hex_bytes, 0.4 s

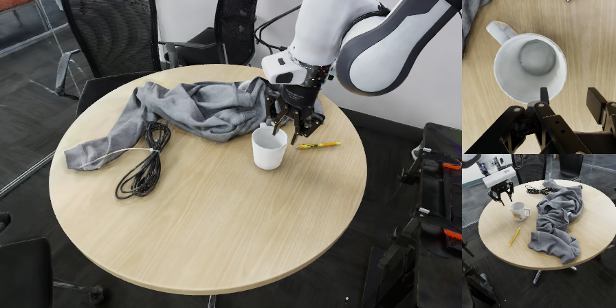R 130 473 539, -10 99 7, 82 12 -56, 46. Camera 604, 0 71 71, 100 0 0

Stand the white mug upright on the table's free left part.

878811A0680080080079A
